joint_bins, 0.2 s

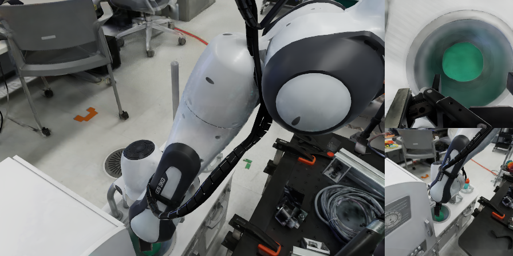R joints 15 77 2 -86 7 163 -30, 584 187 29, -1 8 -100, -62 78 7, 84. Camera 264 426 808, 41 -60 -68, -82 -57 0

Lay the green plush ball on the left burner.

129 128 128 128 127 127 130 240
